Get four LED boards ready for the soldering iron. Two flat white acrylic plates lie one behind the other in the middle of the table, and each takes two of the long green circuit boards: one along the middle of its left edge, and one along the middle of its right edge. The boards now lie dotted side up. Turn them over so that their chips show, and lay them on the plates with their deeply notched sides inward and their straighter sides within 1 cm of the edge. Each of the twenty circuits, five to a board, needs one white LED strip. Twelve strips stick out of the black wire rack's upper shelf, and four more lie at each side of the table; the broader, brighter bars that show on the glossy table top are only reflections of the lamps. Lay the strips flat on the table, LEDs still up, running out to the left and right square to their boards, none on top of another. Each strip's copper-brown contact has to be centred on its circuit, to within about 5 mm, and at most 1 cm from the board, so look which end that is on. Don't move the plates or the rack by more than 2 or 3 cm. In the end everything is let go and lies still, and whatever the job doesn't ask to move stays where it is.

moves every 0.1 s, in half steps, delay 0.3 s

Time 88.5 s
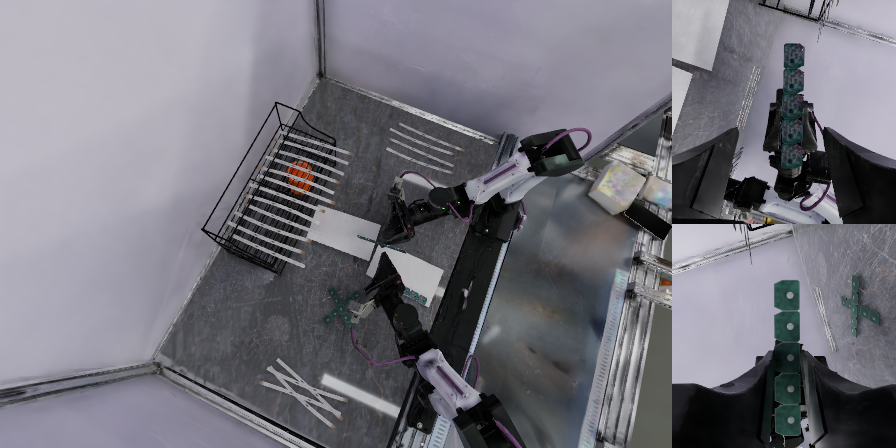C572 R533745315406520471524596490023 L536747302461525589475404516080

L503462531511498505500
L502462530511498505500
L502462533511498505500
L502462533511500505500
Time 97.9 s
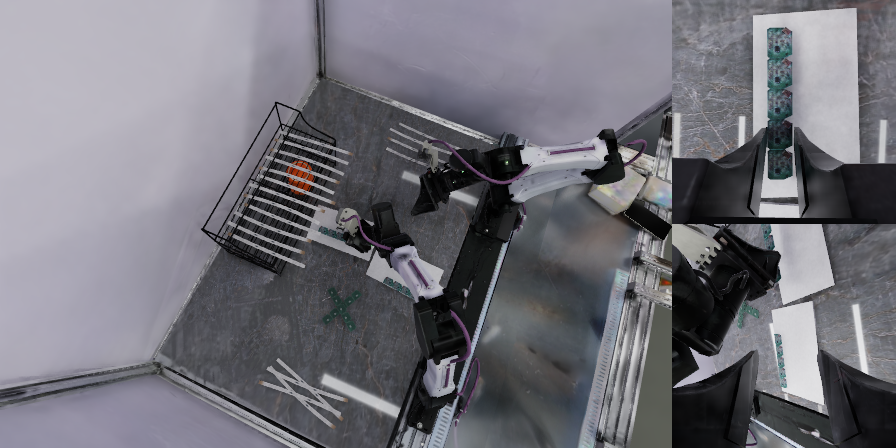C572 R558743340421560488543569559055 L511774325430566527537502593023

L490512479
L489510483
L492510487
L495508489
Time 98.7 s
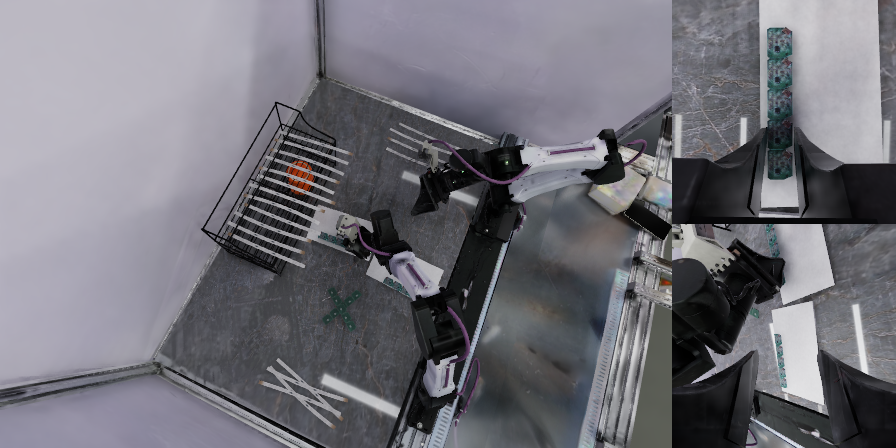C572 R558743340421560488543569559055 L511779322429565527538502593023

L497514483
L497514483
L497514483
L497510486
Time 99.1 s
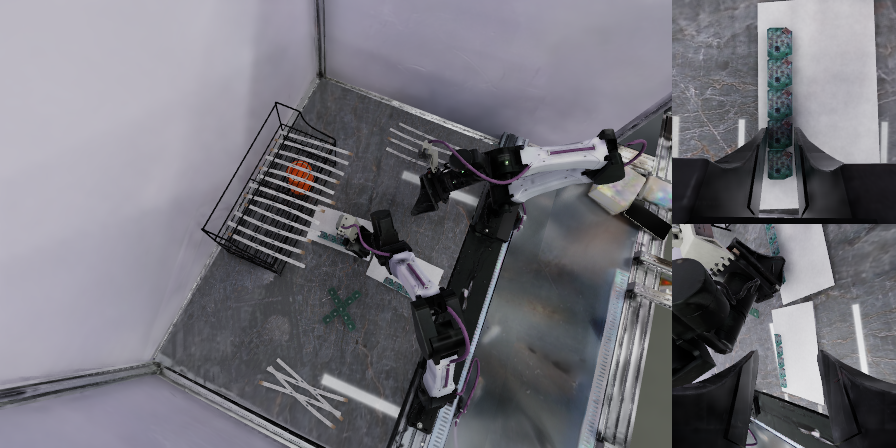C572 R558743340421560488543569559055 L511779323429564528538501593023

L499500494
hold
hold
hold
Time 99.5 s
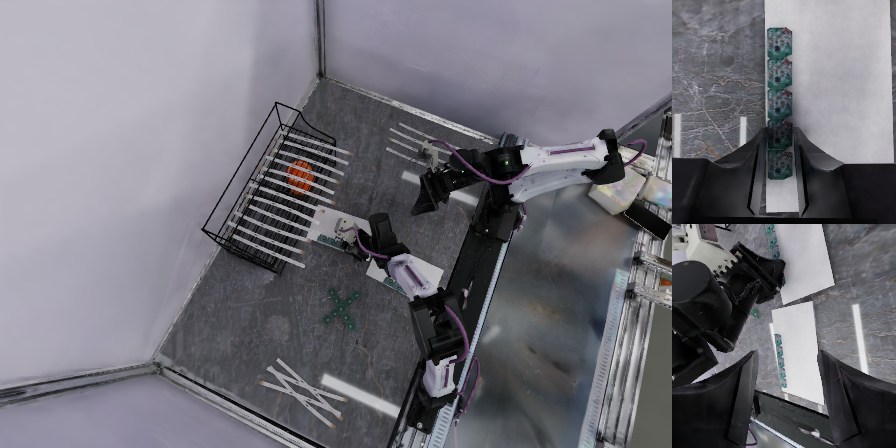C572 R558743340421560488543569559055 L510781321430565527538502593023

hold
hold
hold
hold
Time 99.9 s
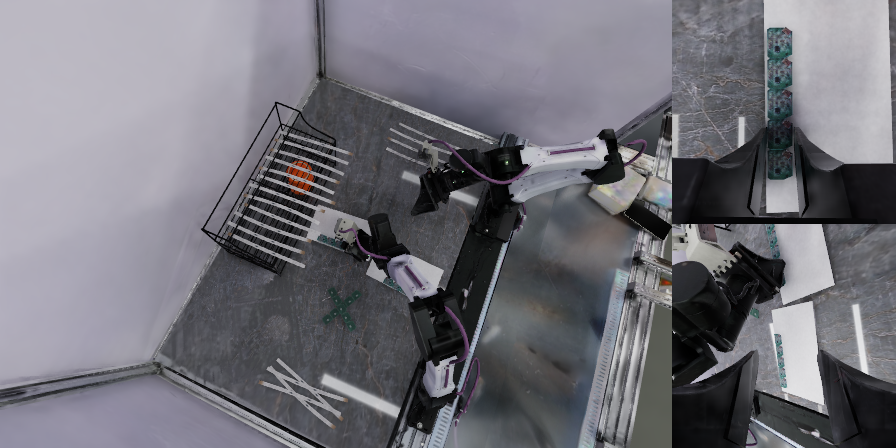C572 R558743340421560488543569559055 L510781321430566528538501592023

hold
hold
hold
hold
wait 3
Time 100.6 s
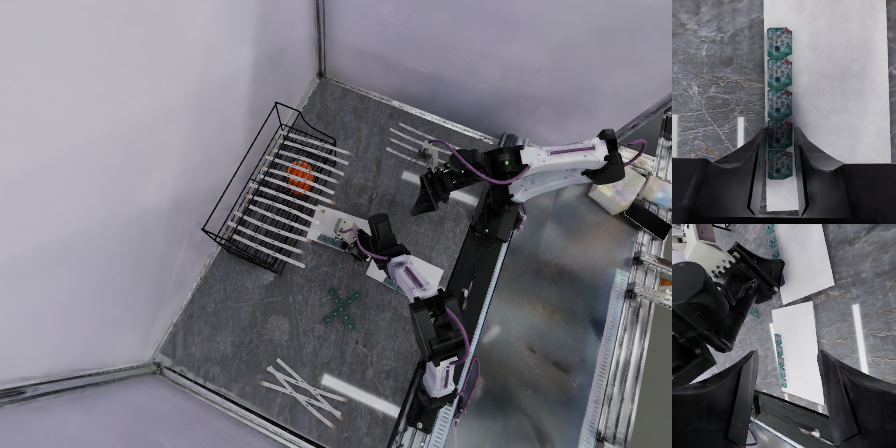C572 R558743340421560488543569559055 L510781321430566529538500592023

hold
L499500502500500500515
L499500502500500500515
L499500502500500500514
hold
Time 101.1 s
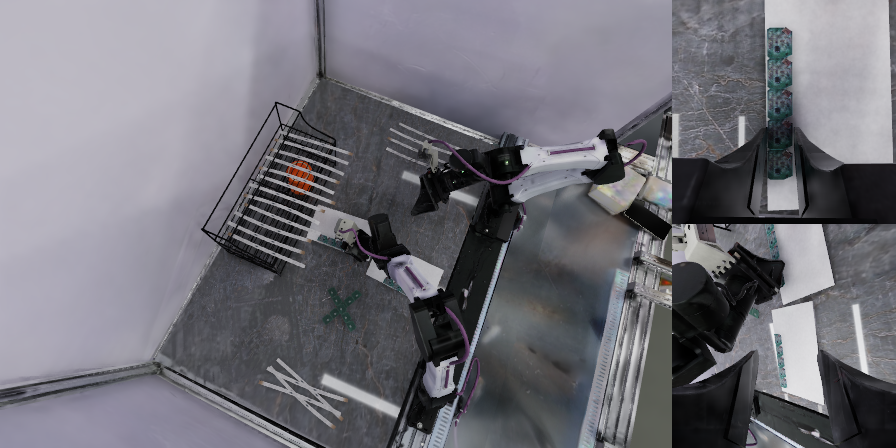C572 R558743340421560488543569559055 L511781320430566528538501592023

hold
hold
hold
hold
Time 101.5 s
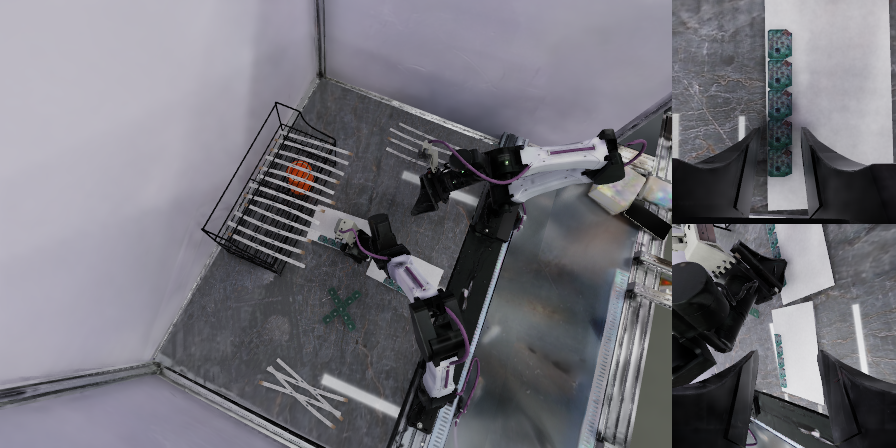C572 R558743340421560488543569559055 L511781320430566528538501592036

hold
L499496502
L499494502
L499480502
L499464504
L499432487502508501500
L496404473503514502500
L495414446506524502500
L497450418503532499500
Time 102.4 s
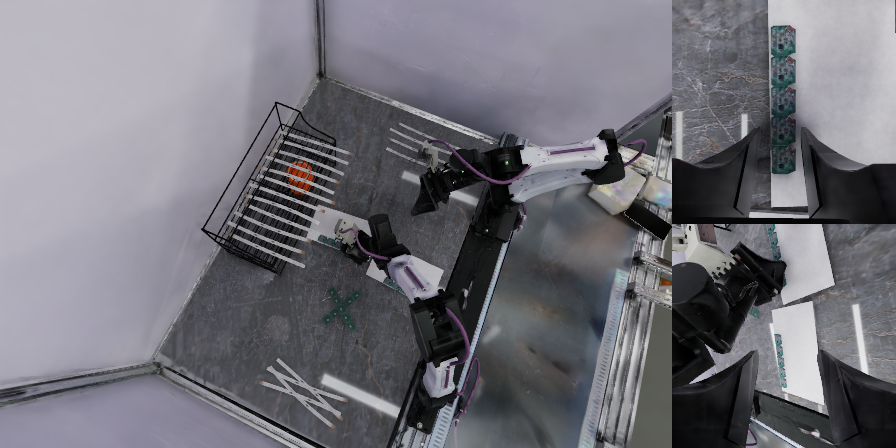C572 R558743340421560488543569559055 L511780319431567527539503592036

L502498407495536497500
L505518417495540497500
L508514431498544499500
L506504437504546501500
